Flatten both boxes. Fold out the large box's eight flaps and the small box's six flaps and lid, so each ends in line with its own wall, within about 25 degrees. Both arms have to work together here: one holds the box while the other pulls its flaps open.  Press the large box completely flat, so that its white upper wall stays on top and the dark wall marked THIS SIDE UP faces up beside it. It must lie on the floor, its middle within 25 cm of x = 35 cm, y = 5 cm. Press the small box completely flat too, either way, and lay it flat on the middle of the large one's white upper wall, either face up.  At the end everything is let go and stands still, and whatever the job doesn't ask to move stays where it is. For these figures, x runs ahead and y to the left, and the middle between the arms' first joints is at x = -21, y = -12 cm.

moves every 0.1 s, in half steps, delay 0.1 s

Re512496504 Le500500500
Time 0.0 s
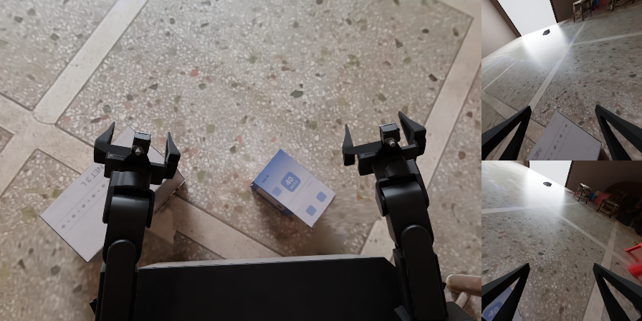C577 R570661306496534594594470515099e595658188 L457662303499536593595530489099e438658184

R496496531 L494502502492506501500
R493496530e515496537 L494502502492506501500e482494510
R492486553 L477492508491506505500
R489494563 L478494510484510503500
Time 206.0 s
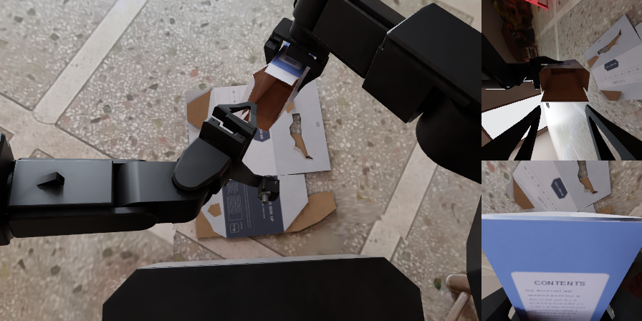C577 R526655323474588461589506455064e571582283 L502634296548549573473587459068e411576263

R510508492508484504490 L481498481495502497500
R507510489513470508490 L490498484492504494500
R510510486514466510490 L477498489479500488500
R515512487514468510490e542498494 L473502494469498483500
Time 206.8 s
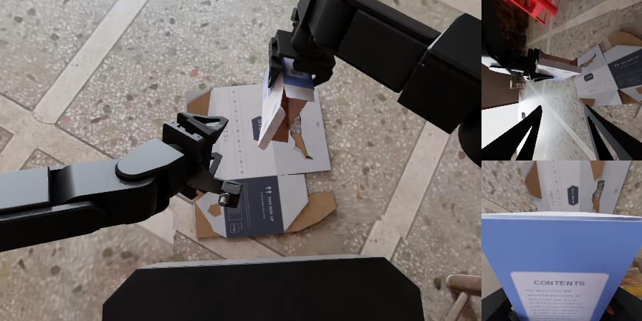C577 R527656320476592468597524499064e584582281 L496634290562560551486572432064e399571251

R515512487515468508490 L475506525473494482500e482500479
R516514484513468508490 L477510525471494482500
R512514485515468508490 L479514526470494480500
R514518485515468508490e523490494 L479522524468496481500
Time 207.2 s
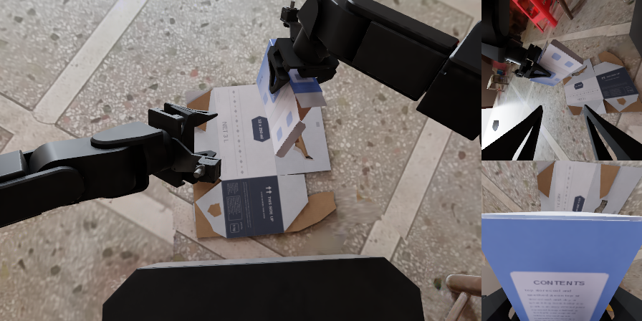C577 R527656319476594475592530526064e590581280 L493635291571560537496556417063e396570248

R515520482513466506490e521490495 L479520526469496483494
R520512485514468504490 L482518527469494483494
R514502497518470509490 L487516525468496481495
R515504493516468509490 L491518524468498481500
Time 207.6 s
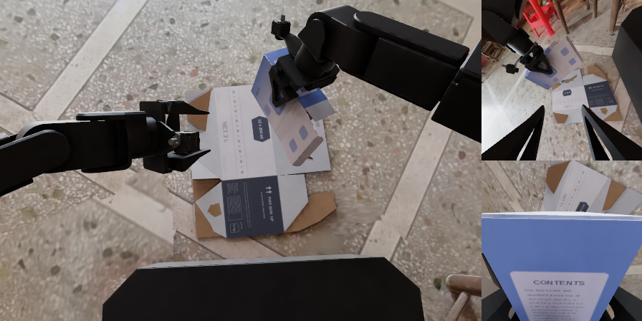C577 R528659316476595478582532548064e593581279 L491637293578558525502537407057e396570248

R512508492516468509490 L497520522467496484500
R513510489515468508490 L504518520466498482500
R517514488513470508490 L509518514468500481495
R515514489513470508490 L504522518469498483495
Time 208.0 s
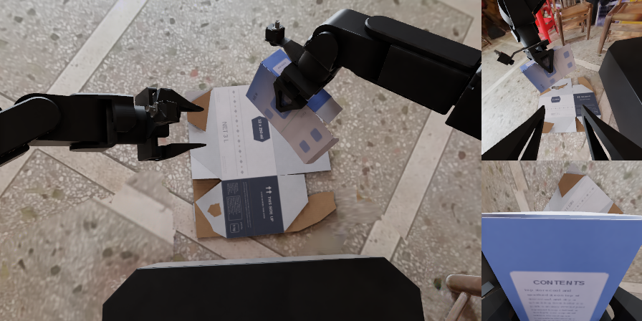C577 R528658315472595484561530573064e598580278 L489638296587548511506511401053e398571251

R518516490515470508490 L506522513472500486500
R515518487515468508490 L507524515477500489500
R514518485513468506490 L512520511487500494500
R514518485513470506490 L512522511494498500500
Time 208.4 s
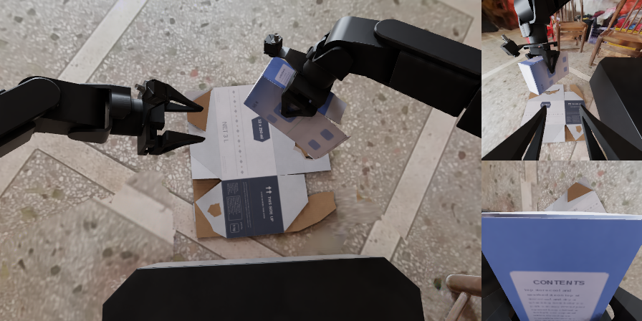C577 R529659314469594489541524588064e600580277 L489639297591542504506496400051e401574254

R515520487513470508490 L518516503
R518520485511470509490 L520516502
R518522485511470507490 L523516499
R517522488513470506490 L523516501
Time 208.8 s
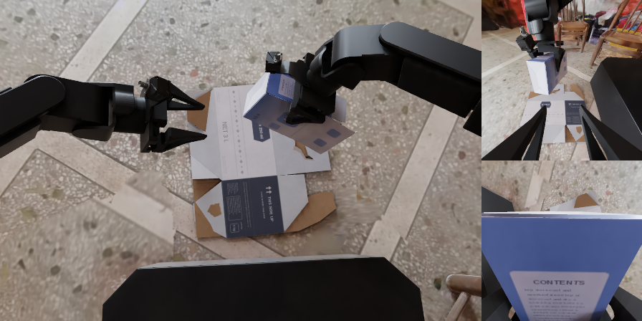C577 R530659311465593491515515598064e602580276 L490640298591542505507496400051e402575255

R515520489513472508490 L527516499
R517520488513472508490 L530518501
R517520488511472509490 L539522502
R511516490512472511490 L547526503
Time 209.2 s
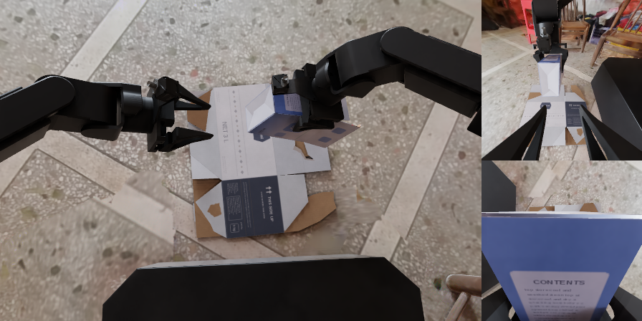C577 R531662308460591492486503599064e604581275 L493642299591542505508496400051e405576257

R509510495506486506490 L554528503
R509508497 L552526504
R508508497 L546522504
R506510498 L537520504
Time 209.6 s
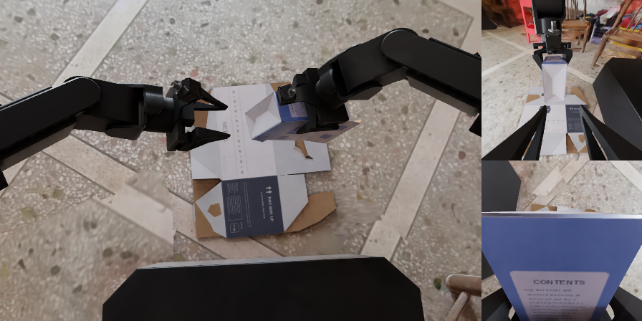C577 R532662308459591492479499598064e605581275 L500646300591542504507495400051e409579261

R506508498 L532518502
R506510498 L530516501
R506508498 L530512501
R504504499 L528512501
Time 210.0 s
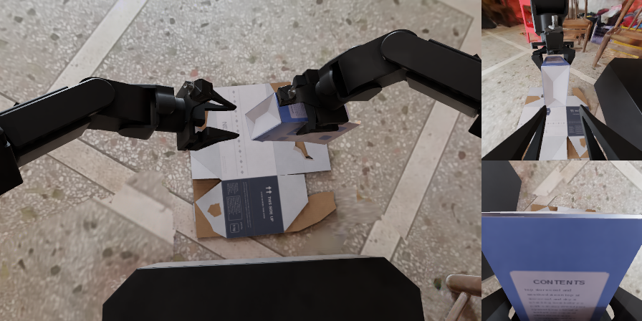C577 R532663307458591492480500598064e605582275 L504648301590542504507495400051e412581263

L528514501
L527514499
L525512498
L518508496
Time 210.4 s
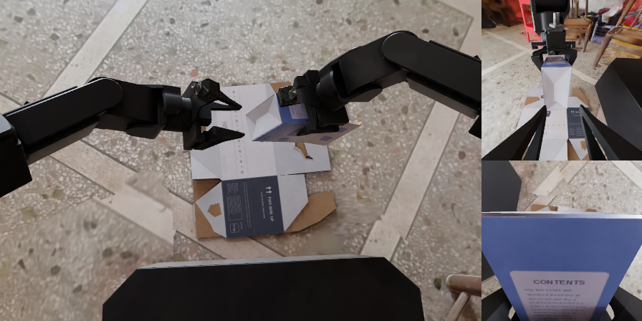C577 R532663307458591492480500598064e605582274 L506649301590543504507495400051e414582264

L514508497
L514506497
L514506497
L514506497
L512506498
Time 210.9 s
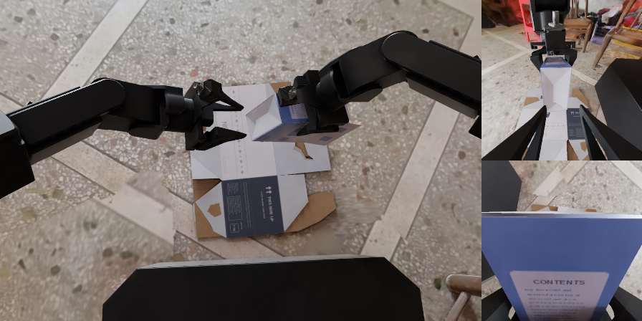C577 R532663307458591492480500598064e605582274 L507650301591542504507494400051e414582264

L506502500
hold
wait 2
L518512509506502500500
L530522515511504501500
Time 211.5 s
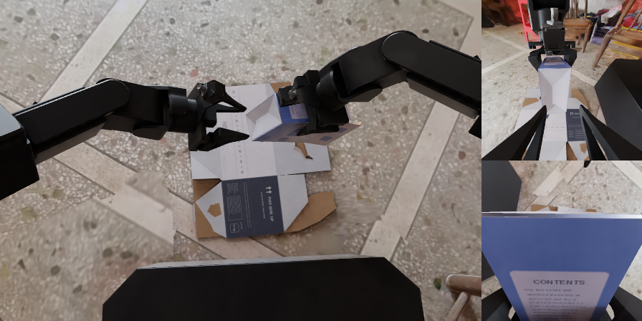C577 R532663307458591492480500598064e605582274 L508650302591542504507495400051e416583265

L539524514509506501500
L530518513507506502500
L513510513507502502500
L510508509
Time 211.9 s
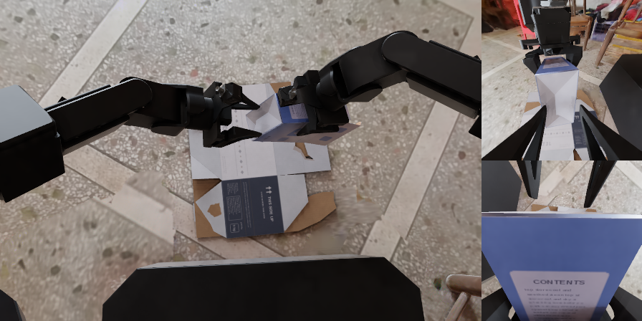C577 R532663307458591492480500598064e605582274 L514654304590542503504500400051e422586269

L511508503
L517508501
L518506498
R494498500 L518508496
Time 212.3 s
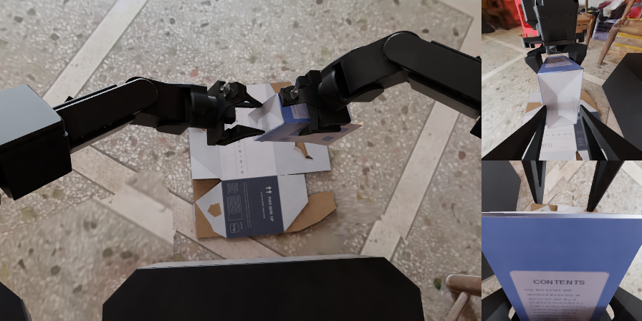C577 R533664308459591492481500598064e606582274 L516656305590543505505501400051e424587269

R496498501 L521508493
R496498499 L520508489
R493498498 L517506488
R491496499 L515504487
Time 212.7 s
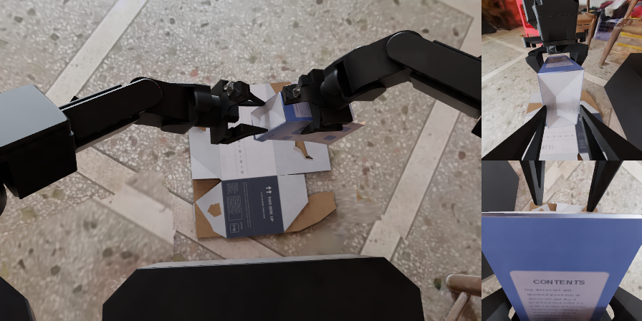C577 R535664308459591493482500598064e606582274 L517656306590542506505502400051e425587270

R491496499 L515504487
R491496499 L513504489
R491496499 L513504489
R491496497 L513504489
R492498496 L513504489
R492498496 L513504489
R492498496 L513504489
R492496496 L513504489
R492498496 L513504489
R492498496 L513504489
R492498496 L513504489
R492498496 L506500487
R492498496 L502498487
R492498496 L494496489
R492498496 L489496491
R493498498 L486492490
R496498499 L482490491
L485490492
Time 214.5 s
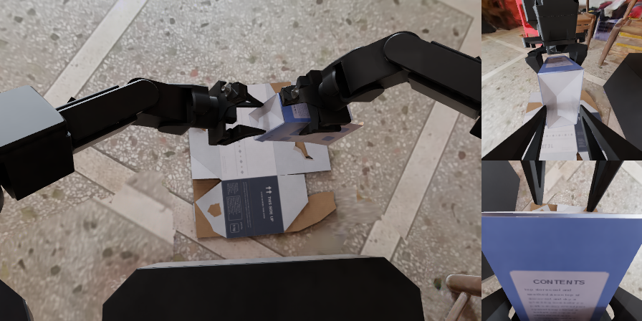C577 R533664308459591492481500598064e605583274 L515656305590542505505501400051e424587269

R503498503 L490492495
R506500504 L492494496
R508500504 L492494496
R508500504 L492494496
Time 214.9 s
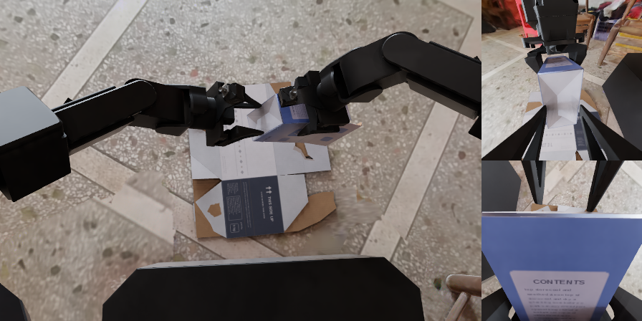C577 R533664307459591492480500598064e605583274 L515656305590542505505501400051e423587269

R508500504 L497496497
R508502504 L497498499
R508502504
R508502504
R509502503
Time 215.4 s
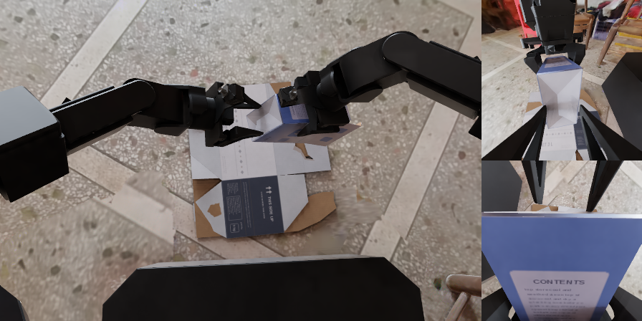C577 R532664307458590491480500598064e605583274 L515655304590543504504501400051e422587269

R509502503
R508502504 L497500503
R508502504 L497500503
R508502504 L497500503
R507502502 L497500503
R505502503
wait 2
L503502501
L506504500
L513506500
L518510496
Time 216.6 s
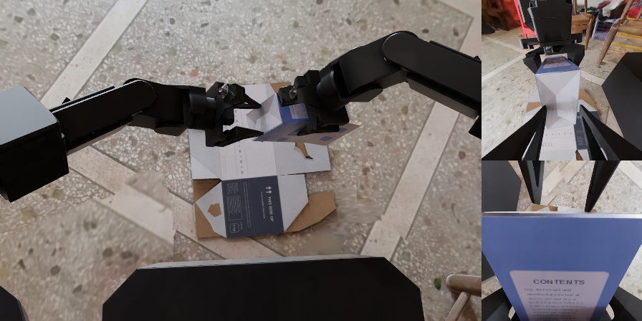C577 R532663307458590492480500598064e605582274 L515655304590543504504502400051e422587269

L516510497
L523510494
L529512492
L532514487
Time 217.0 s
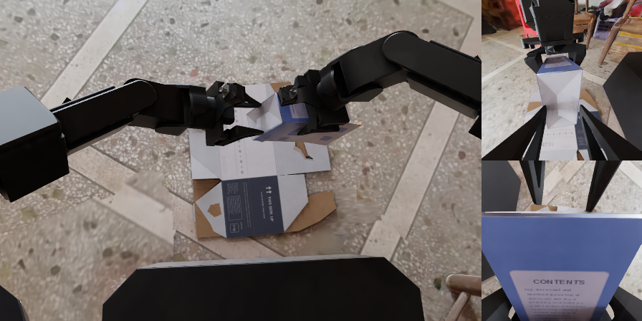C577 R533664308459591492481500598064e605582274 L515656305590543506505502400051e423587269

L529510486
L525508487
L523506488
L525506487
L523508488
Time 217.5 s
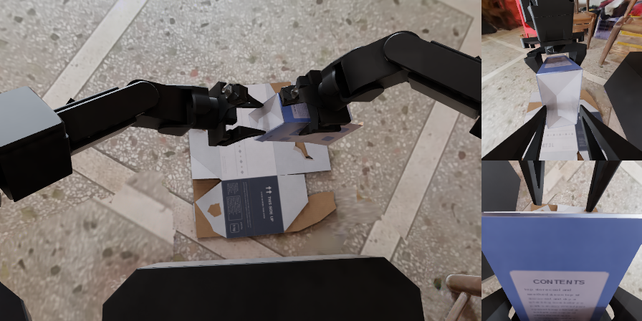C577 R534664308459591492481500598064e605582274 L516656305590543506505503400051e423587269

R496498499 L519508487
R491496499 L513506489
R489494497 L510502492
R489494497 L510502492
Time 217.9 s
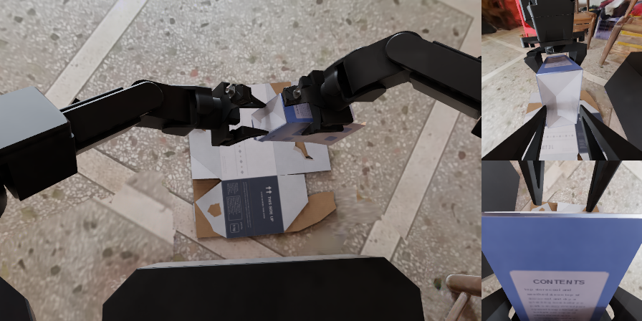C577 R535665308460591492481500598064e606582274 L517657305590543506505502400051e424588270

R489496497 L510502492
R489494497 L510502492
R489496497 L510502492
R489496497 L510502492
R491496497 L510502492
R491496497 L510502492
R491496497 L510502492
R491496497 L510502492
R491496497 L499498492
R491496497 L493494492
R491496497 L487490492
R491496497 L483488493
R493496498 L481488494
R496500499 L480488496
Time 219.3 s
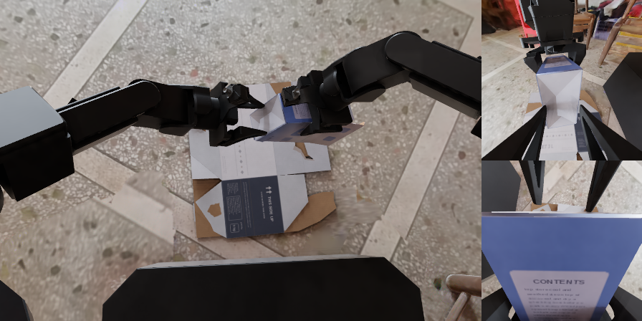C577 R534664308459591492481500598064e606582274 L516656305590543505505502400051e424587269

L478488497
R503502503 L478488497
R507504502 L482490497
R511504503 L485490499
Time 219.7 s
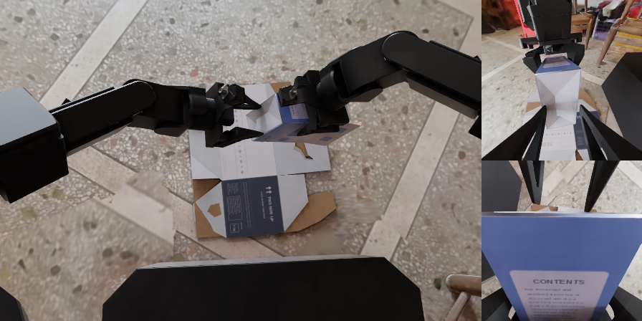C577 R532663307458590492480500598064e605582274 L515655304590543504504501400051e422587268

R511504503 L486492503
R511506501 L483494506
R511506501 L484494508
R511506501 L484494508
